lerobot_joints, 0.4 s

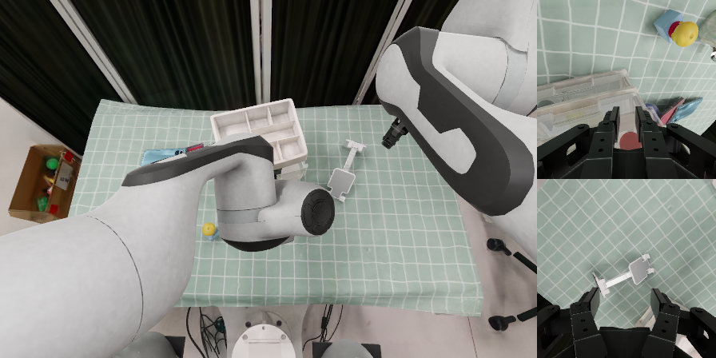R joints -4 -9 -2 -125 0 116 80, 497 -308 321, 0 0 -100, -75 66 0, 55. L joints -58 1 16 -142 46 133 47, 402 11 158, 36 39 -85, -25 92 31, 18. Camera 166 -40 848, 38 0 -93, 3 -100 1
{"right_j1.pos": -4.3, "right_j2.pos": -9.1, "right_j3.pos": -2.1, "right_j4.pos": -124.9, "right_j5.pos": -0.2, "right_j6.pos": 115.8, "right_j7.pos": 80.0, "right_grip.pos": 65, "left_j1.pos": -57.9, "left_j2.pos": 1.2, "left_j3.pos": 16.0, "left_j4.pos": -142.2, "left_j5.pos": 46.4, "left_j6.pos": 133.4, "left_j7.pos": 46.8, "left_grip.pos": 21}

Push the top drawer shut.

{"right_j1.pos": -4.3, "right_j2.pos": -9.1, "right_j3.pos": -2.1, "right_j4.pos": -124.9, "right_j5.pos": -0.2, "right_j6.pos": 115.7, "right_j7.pos": 80.0, "right_grip.pos": 65, "left_j1.pos": -57.1, "left_j2.pos": 2.3, "left_j3.pos": 16.8, "left_j4.pos": -140.2, "left_j5.pos": 49.7, "left_j6.pos": 133.3, "left_j7.pos": 44.6, "left_grip.pos": 21}
